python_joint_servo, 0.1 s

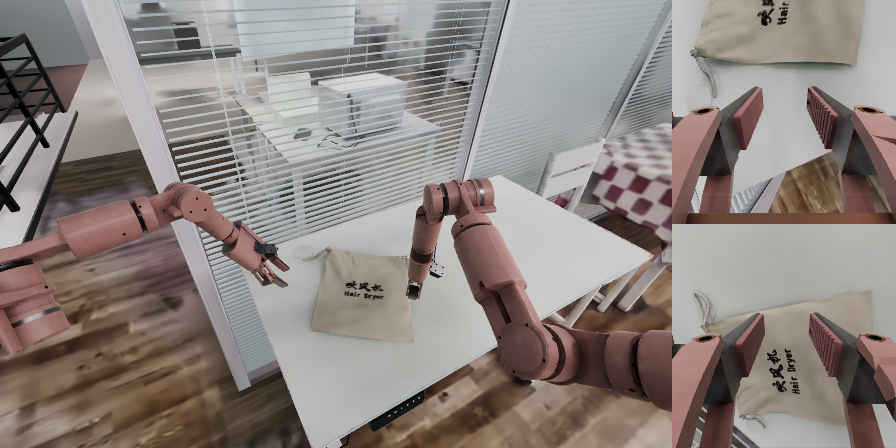R joints -41 113 116 -63 -32 88 113, 596 -195 104, 26 -10 -96, -91 31 -28, 40. L joints -142 -81 138 -58 -60 58 50, 630 138 108, 19 -48 -85, -98 -1 -21, 40. Torso joints 135. Base. Camera 56 -1 716, 79 0 -61, 0 -100 0
right.servo_j([-0.724, 1.967, 2.022, -1.102, -0.565, 1.530, 1.974])
right.gripper.move(0.040)
left.servo_j([-2.471, -1.405, 2.417, -1.020, -1.055, 1.008, 0.872])
left.gripper.move(0.040)
torso.move(0.135)
base.move(0.000, 0.000, 0.000)

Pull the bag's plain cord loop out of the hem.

base.move(0.005, -0.009, 0.012)
